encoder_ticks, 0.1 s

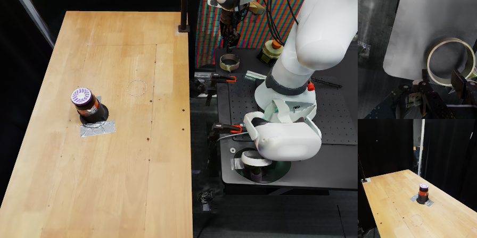R joints -15 -4 -40 -167 3 151 -78, 170 -220 55, -8 21 -97, -34 91 22, 38. Camera 326 498 761, 3 -46 -89, -100 -8 1
1879,2003,1592,149,2085,3771,1160,38

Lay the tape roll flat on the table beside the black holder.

1882,2026,1584,163,2114,3779,1120,38
